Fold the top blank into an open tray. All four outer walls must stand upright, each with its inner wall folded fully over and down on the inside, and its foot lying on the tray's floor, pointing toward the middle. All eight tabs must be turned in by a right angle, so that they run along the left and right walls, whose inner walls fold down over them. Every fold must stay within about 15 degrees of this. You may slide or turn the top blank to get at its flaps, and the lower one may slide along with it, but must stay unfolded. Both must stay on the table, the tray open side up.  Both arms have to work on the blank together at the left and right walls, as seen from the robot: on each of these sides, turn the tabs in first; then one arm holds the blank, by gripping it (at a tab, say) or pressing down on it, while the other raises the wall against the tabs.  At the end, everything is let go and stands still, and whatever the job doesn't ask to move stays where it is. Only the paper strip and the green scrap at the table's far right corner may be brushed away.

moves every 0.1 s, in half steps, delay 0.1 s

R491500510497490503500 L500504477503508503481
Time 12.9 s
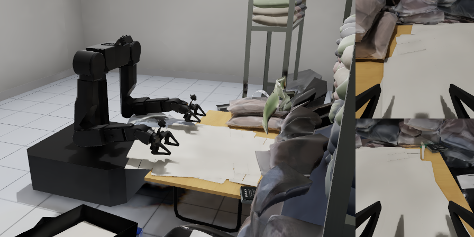C520 R499675630588534466464500407099e382675662 L538678741588537469465503406099e429675792

R480504520492480507500 L500508453507516508480
R465504521486474509500 L502508429510524509490
R458510526485472512500 L507504423511526507500
R469508526488478508500 L505508447508520506500
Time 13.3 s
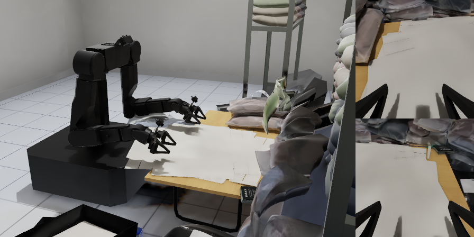C520 R496675632590535475476494403099e377673657 L537679731581543461455504411079e434675791

R471504527488478508500 L505512447509520507500
R467506533488472508500 L502516440512524511500
R467508527488476508500 L504508439509522507500
R466510525489476510500 L504508439509520507500
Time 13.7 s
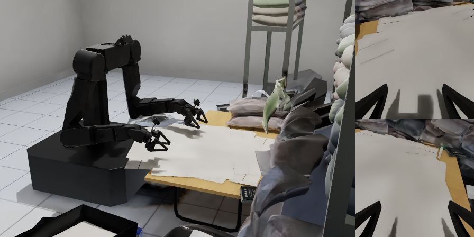C520 R491675637592537487492486401099e370669650 L538680719572549452441507419079e443675789

R468506535489472510500 L501516436512524511500
R467506527486476509500 L503512437510522509500
R467508527488476508500 L506508439509520507500
R465510534489472510500 L501514432510524511500
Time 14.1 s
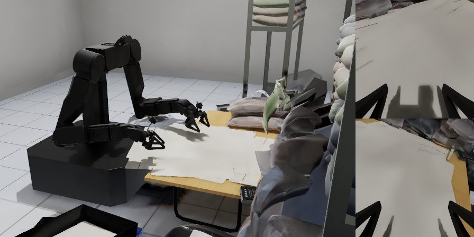C520 R486675641591541499509478403099e365664642 L538681708562557446430509429079e452673785

R468508528489476510500 L499514437508522510500
R465508527488476508500 L502508434507520508500
R463508534489472510500 L495514425510524511500
R463512528489476510500 L498512429508522510500
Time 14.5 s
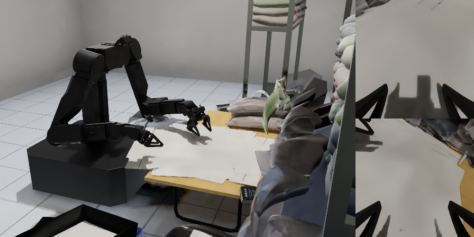C520 R481676646588545511526471408099e362659635 L538684696549564441419509442079e462671780

R467508527488476508500 L500508430508520510500
R463510532487472511500 L497516431511522513500
R465508527489476510500 L498514435508522510500
R464508525488476508500 L499510432510522509500
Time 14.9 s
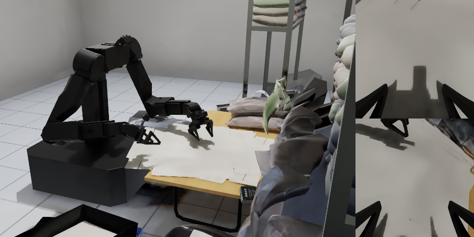C520 R476676651583551521542466416099e360654628 L538685683536570438411506455079e472666772

R461510533487472511500 L497518431513524512500
R463510528489476510500 L498512435508520510500
R463506528486474509500 L496514436508518510500
R457510534483466512500 L495528438510522511500
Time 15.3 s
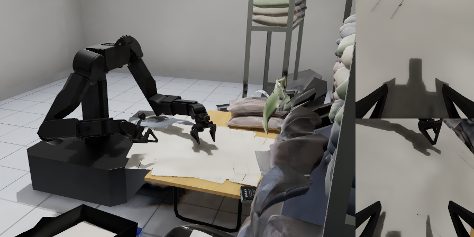C520 R471677656576557530557463427099e360648622 L538686671523575438405504469079e482659763

R454508538481462513500 L495540451510516509500e545456460
R461502533482464509500 L499546473506506506500e531470479
R461500533482464509500 L496552499508504504500
R457502534481464511500 L494546508508500504500
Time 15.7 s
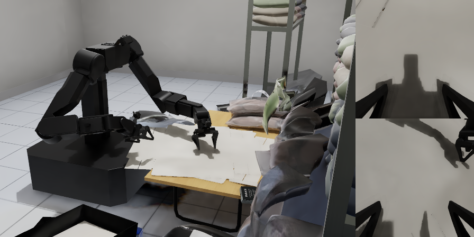C520 R462678663563566541576462447099e362643615 L538691662514577438402500478079e489653757

R459500534482464509500 L498530505
R460500536484462508500 L499526503
R458506532482464510500 L497524503
R465508527484468508500 L496520506
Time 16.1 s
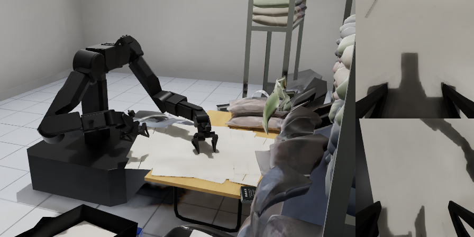C520 R455679670546576546588462473099e367640610 L538695662514577438402500478079e489652756

R473506520491478505500 L494520506
R484514510495490504500 L494518506e508494506
R490522501494494502500 L496518506e510492505
R492526501494496502500 L495520510504504501500
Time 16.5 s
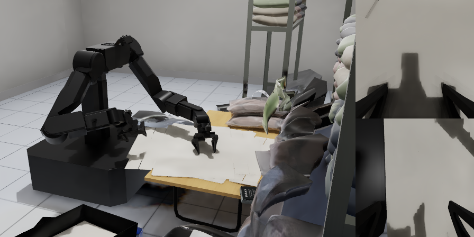C520 R451680674538579548592464486099e371639609 L538695661514577438403500478079e490652756

R492524503 L501518515
R491524505499498504500 L501520515507500502500
R490524508499496504500 L502516512
R489526506 L500516511
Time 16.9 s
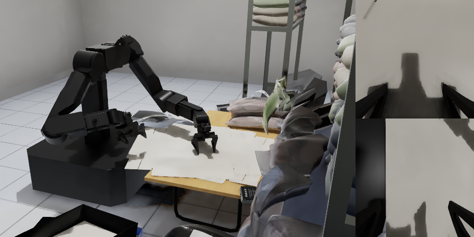C520 R451683673538580547592463488099e371640609 L538695661514577438402501479079e490651756

R491524505 L500516511
R491518505 L500514511
R489514506 L500514511
R489512506 L500514511
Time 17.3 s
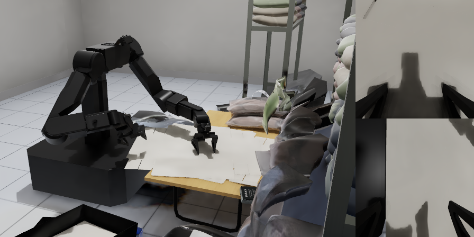C520 R451685673537580547592463489099e371641609 L538695661513577438402500479079e491651756

R489512506 L500514511
R489512506 L500514511
R493508505 L500514511
R496504501 L500514511
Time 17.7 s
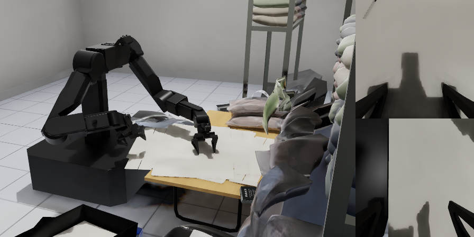C520 R450686674536580547593464489099e371641610 L538695661513577438402500479079e491651756

L500514511
L500514511
L500514511
L500514511
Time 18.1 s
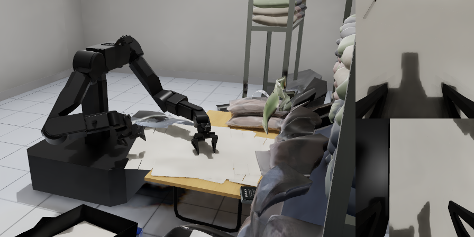C520 R449686674536581547593465489099e371641610 L538695661513577438402500479079e491651756

L500514511
L500514511
R504524499500500506500 L500512511
R506550500500500513500 L500512511
R513562500501502515500 L500512511
R520556497502502512500 L500512511
R523538494501500508500 L500512511
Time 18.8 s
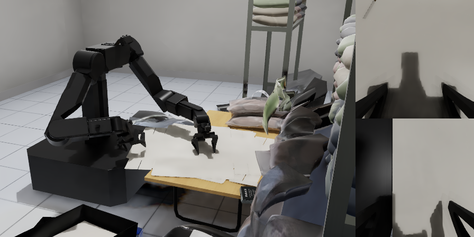C520 R449696675529583548596473489099e374645612 L538695661513578438402500479079e491651756

R528522494 L500512511
R536498494499502492500 L500512511
R536486494499502485500 L500512511
R528472496498500482500 L500512511
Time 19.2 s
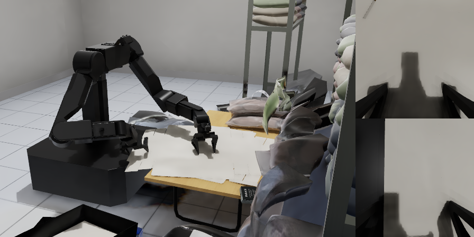C520 R452701674528584547596474489099e377647613 L538695661513578438402500479079e491651756

R525462498498500482500 L499512509
R519456500501498485500 L499512509e508494512
R520458495500500487500 L496510508e508494512
R523462488497502491500 L496512508
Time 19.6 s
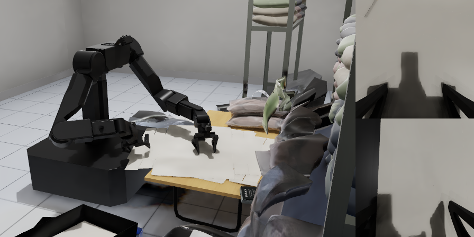C520 R454697675533581548594467490100e377647613 L538695662514578439402500478079e492650757

R528464488499502492500 L496512506
R531456487500502494500 L494512506
R535448485499502496500 L496510506
R541444485497502492500 L494512506
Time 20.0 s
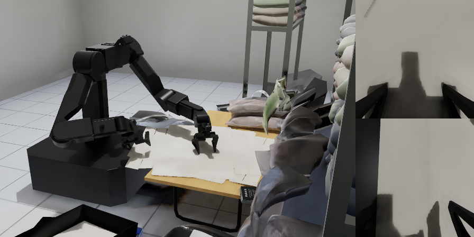C520 R455693675532582548595469490100e378647612 L538695662514578439402500479079e492650757

R543444485497502492500 L494512506
R516462490499500492500 L494512506
R492480494499500492500 L493512505
R477518495 L494510506
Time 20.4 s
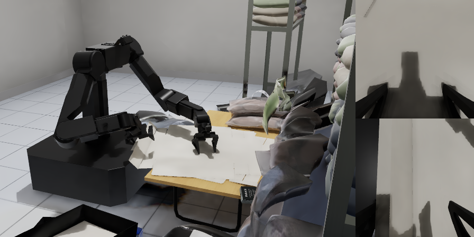C520 R459686675534581548594466490100e381646611 L538695662514578439402500479079e492650757

R483546495 L494510506
R498534494500502500491 L494512506
R506518498501502502490 L496512506e505496509
R517484500502500499480 L494512506e507496508
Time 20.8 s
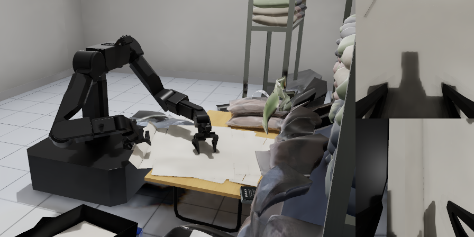C520 R456693673535581546593465490092e377646612 L538695662514578439402500479079e492649757

R523464498501500497486 L494512506
R538454495500500494478 L496512506
R543458495501500496486 L494512506
R554462496500500494479 L496512506
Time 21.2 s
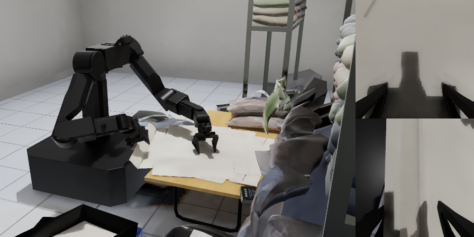C520 R459689673533582547594468490063e381646612 L538695662514578439402500479079e493649758

R561470493500502494488 L494512506
R544480493501502497494 L494512506
R537492497500500494489 L496512506
R535498498501498491488 L496510506
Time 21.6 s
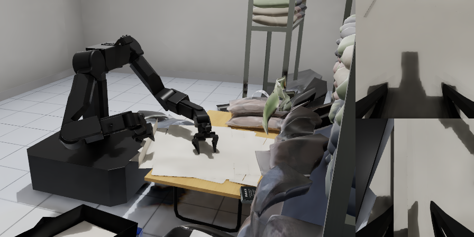C520 R467684672536581546593465489043e387647611 L538695662514578439402500479079e493649758

R540496499500500489494 L494512506
R532492495499502492500 L496512506
R524494496500500494495 L494512506
R526496495500500494494 L494512506
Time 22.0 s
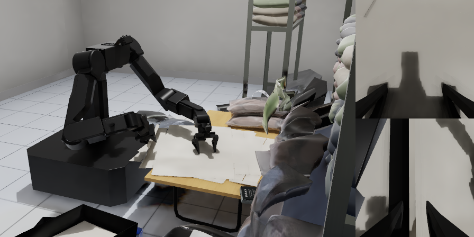C520 R471685672539580546592461490033e390649613 L538695662514578439402500479079e493649758

R527496497 L494512506
R523496498 L496512506e505496509
R513492500501500496488 L496510506e507496508
R506488498501500496488 L494512506
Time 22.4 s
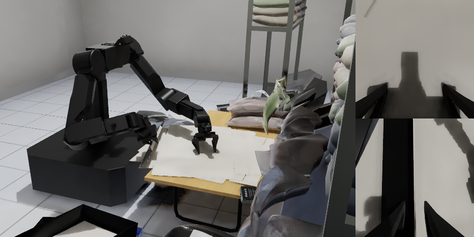C520 R474686672540579546591460490025e391650613 L538695662514578439402500479079e494648758

R500488500499500496479 L494512506
R499490498499500496486 L494512506
R498490501 L494512506
R498492501 L494512506
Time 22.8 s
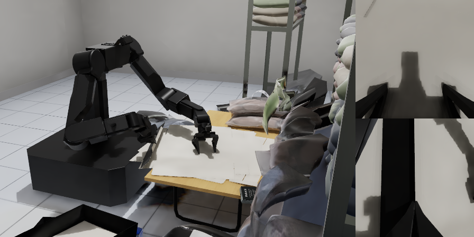C520 R474686672541579546591459490001e391650613 L538695662514578439402500479079e494648758

R498492501 L493512505
R498492501 L494512506
R498492501 L493510505
R498494501 L494512506
R498496501 L493510505
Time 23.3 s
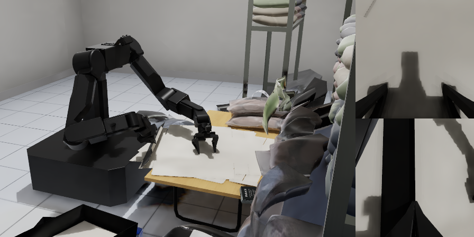C520 R474686672541579546591459490001e391649613 L538695662514578439402500479079e494648758

L493512505
L493512505
L493512505
L493512505
L493512505
L493512505
R502472506 L494512506
R502446512500504500500 L494512506
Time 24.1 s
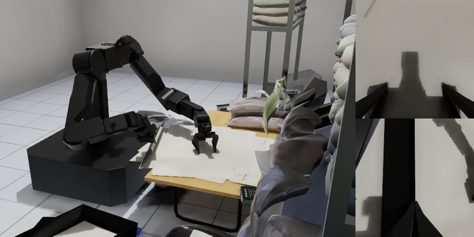C520 R473685672540579546591460490001e391649613 L538695662513578439402500479079e494648758

R517432507501502502500 L493512505
R532430499499500504500 L492510503
R557444488498500513500 L492510501
R567466485500500523500 L492510501
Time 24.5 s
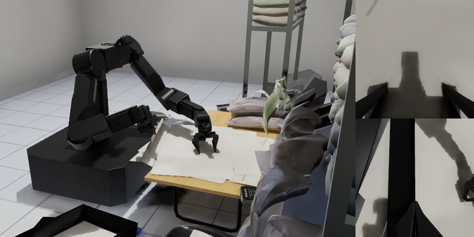C520 R475673674536580547593465488001e398646610 L539695662514578439402500479079e495648759

R582492479499500528500 L490512501
R587508482500502530500 L492510501
R561516487499502522500 L490510501
R549526489499502522500 L492510501
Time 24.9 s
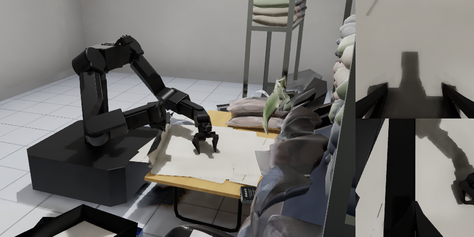C520 R487670672521584550598483488001e417638607 L539695662514578439402500479079e495648759

R545534488500500530500 L492510501
R547538490499502528500 L492510501
R537534491499502522500 L492510501
R519510493498500507518 L492510501
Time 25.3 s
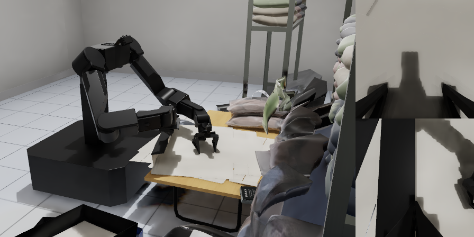C520 R494676671506585552599500487001e428635609 L539695662514578439402500479079e495648759

R519486493495500493518 L492510501
R505460496494500483537 L492510501
R489448498495500479526 L492510501
R460464495496500476527 L492510501
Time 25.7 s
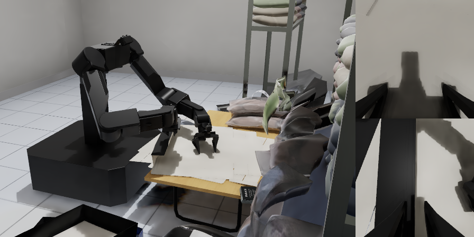C520 R494673673508586551599497488034e428635609 L539695662514578439402500479079e495648759

R435492496495502480515 L492510501
R431502503497500486507e422514483 L490512501
R462524501498498488500 L492510501e504496505
R493550492497500491500 L492510501e506496504
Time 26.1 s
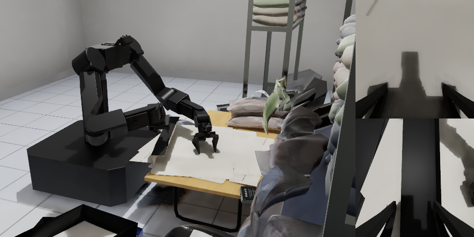C520 R483673673519585549598485489054e415638606 L539695662514578439402500478079e495647759

R500550494 L492512503
R503542501503504508488 L490512501
R508536497501502510488 L492512503
R506536492499504515477 L492510501
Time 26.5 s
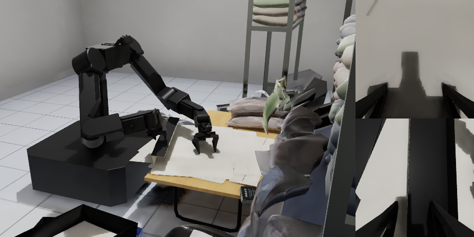C520 R481681673519585550598484489045e411642608 L539695662514578439402501478079e495647759

R500530494500504517483 L492510501
R493518498500502513475 L492512503
R495510498498500507485 L492512501
R499502496497500503485 L492504503
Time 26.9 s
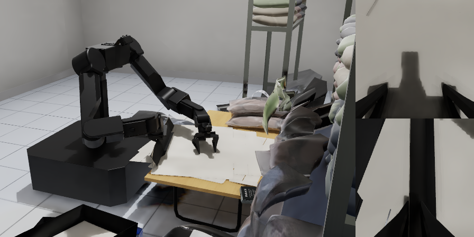C520 R479685673513585551599493488010e412643609 L539695662514578439402501478079e495647759

R500502494497500503495 L492496501
R500502494 L492490501
R502502493 L494484500
R504502492 L495478498
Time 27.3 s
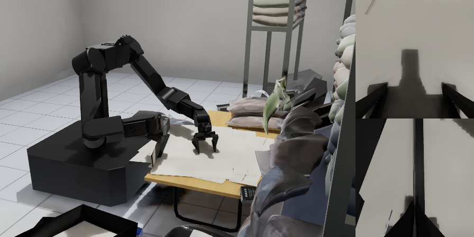C520 R479685674512585551599494487003e412643609 L538695663513580441402500479079e496647759

R504502492 L495472493
R504502492 L496468489493500498500
R504502492 L497464486491502499500
R504502492 L497466484490502497500
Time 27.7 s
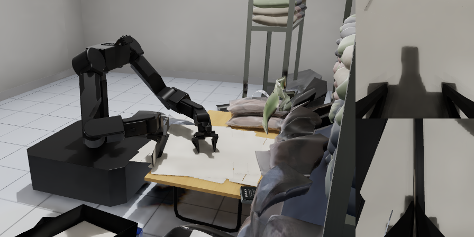C520 R479685674511586551599494488003e412642609 L538695665513581443403500478079e495647760

R504502494 L500466481490502497500
R502502495 L497466480490502497500
R502502495 L499466479490502497500
L496466478490502497500
L499466479490502497500
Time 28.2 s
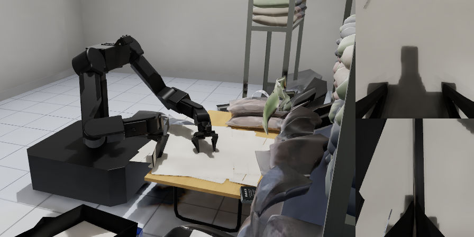C520 R479686673511586550599494488003e413642609 L538695665513581443403500478079e495647761

L498470482490502497500
L499480485
L499488490
L498494494
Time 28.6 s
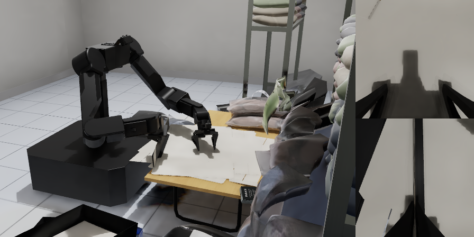C520 R479686673511586550599494488003e413642609 L538692664514579441402500478079e495647761

L499496496
L499496496
hold
hold
